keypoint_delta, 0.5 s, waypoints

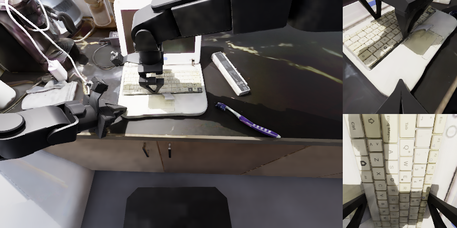R -57 369 344, 2 100 3, -4 -3 100, 90. L -142 375 233, 60 57 56, 68 0 -73, 0. Base. Camera 407, -1 86 50, 100 1 0

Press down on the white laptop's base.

R500500500498499541502501459 L501504503502499497503499498 B500500501
